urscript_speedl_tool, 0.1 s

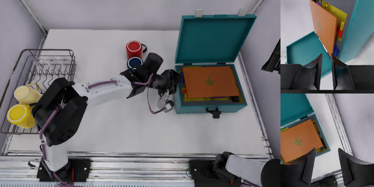R 448 452 305, 25 75 62, 93 -2 -36, 54. L 166 588 339, 90 44 1, -44 90 -4, 19. Camera 728, 0 90 43, 100 0 0

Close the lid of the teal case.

speedl(in_tool([0.169, -0.227, 0.043, 0.23, 0.29, -0.21]), a=5) # right
rq_move(93) # right
speedl(in_tool([-0.002, -0.007, -0.210, 0.32, 0.01, 0.01]), a=5) # left
rq_move(199) # left
